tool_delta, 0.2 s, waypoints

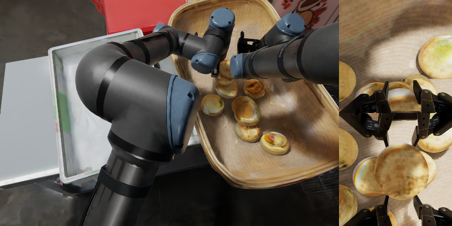R 293 814 606, -22 96 17, 8 -16 98, 48. L 180 815 617, 8 99 15, 8 -16 98, 49. Camera 894, -1 89 45, 100 1 0

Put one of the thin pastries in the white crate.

R505501480500500500501 L496500478500500500499
